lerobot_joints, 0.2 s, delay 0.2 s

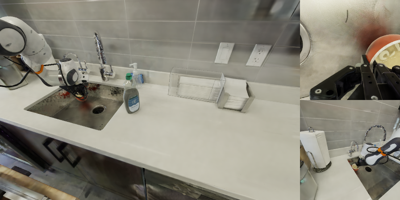R joints 4 63 11 -87 -15 160 34, 690 191 -114, 15 11 -98, 21 97 14, 7. Camera 71 -579 482, 75 24 -61, 30 -95 -2
{"j1.pos": 4.0, "j2.pos": 62.6, "j3.pos": 11.1, "j4.pos": -87.3, "j5.pos": -15.0, "j6.pos": 159.6, "j7.pos": 34.1, "grip.pos": 8}

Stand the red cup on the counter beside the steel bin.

{"j1.pos": 3.4, "j2.pos": 58.0, "j3.pos": 11.7, "j4.pos": -91.8, "j5.pos": -14.8, "j6.pos": 159.1, "j7.pos": 34.4, "grip.pos": 0}
